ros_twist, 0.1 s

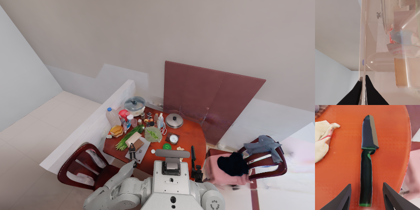R 282 -290 81, 81 -6 -58, -8 -100 -1, 44. L 478 382 143, 93 22 28, 21 28 -93, 4. Camera -97 57 1383, 69 4 -72, 6 -100 -1

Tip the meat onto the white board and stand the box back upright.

right_twist: {linear: {x: 0.000, y: 0.000, z: 0.000}, angular: {x: 0.00, y: 0.00, z: 0.00}}
right_gripper: {position: 0.045}
left_twist: {linear: {x: -0.002, y: 0.017, z: 0.027}, angular: {x: -0.20, y: 0.20, z: -0.15}}
left_gripper: {position: 0.000}
